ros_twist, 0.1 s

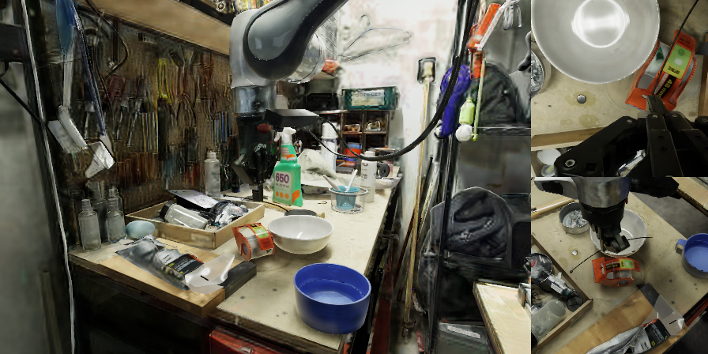R 588 -10 121, -1 -3 -100, 13 99 -3, 1. Camera 304 495 273, 46 -87 -19, -89 -46 -1

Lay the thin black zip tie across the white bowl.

twist: {linear: {x: -0.046, y: -0.058, z: -0.024}, angular: {x: -0.03, y: -0.02, z: -0.03}}
gripper: {position: 0.000}
